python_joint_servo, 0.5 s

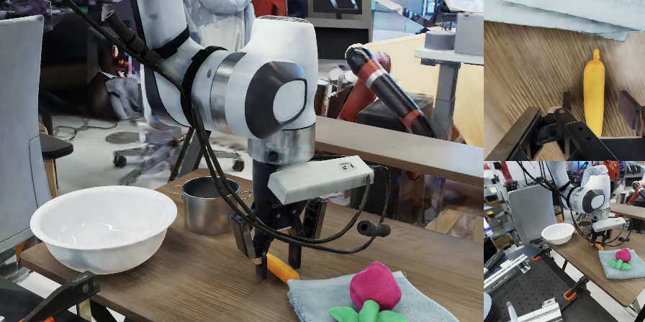R joints 2 42 0 -114 -1 156 -63, 591 26 14, -1 -1 -100, -92 39 1, 52. Camera -37 -376 459, 75 56 -36, 60 -80 0
arm.servo_j([0.041, 0.734, 0.000, -1.984, -0.026, 2.729, -1.099])
arm.gripper.move(0.052)

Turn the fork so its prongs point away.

arm.servo_j([0.016, 0.743, 0.023, -1.968, -0.040, 2.724, -1.117])
